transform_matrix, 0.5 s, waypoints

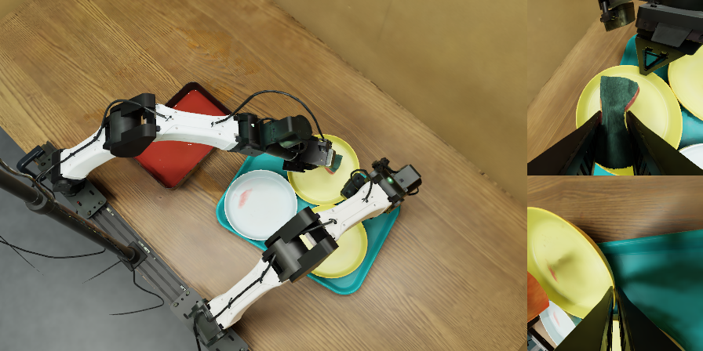R 478 -268 33, 10 40 -91, 13 -91 -39, 3. L 472 -158 89, 52 -50 -70, -82 -52 -23, 33. Camera 67 -370 1301, 22 22 -95, 70 -71 0
right matrix: 0.987 0.126 0.102 0.478 0.075 -0.914 0.398 -0.268 0.144 -0.385 -0.912 0.033; gripper: 0.003
left matrix: 0.248 -0.821 0.515 0.472 -0.693 -0.521 -0.497 -0.158 0.677 -0.234 -0.698 0.089; gripper: 0.033

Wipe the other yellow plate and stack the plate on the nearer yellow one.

right matrix: 0.987 0.127 0.100 0.484 0.078 -0.915 0.395 -0.268 0.142 -0.382 -0.913 0.035; gripper: 0.000
left matrix: 0.230 -0.833 0.504 0.475 -0.707 -0.499 -0.501 -0.155 0.669 -0.241 -0.703 0.029; gripper: 0.000
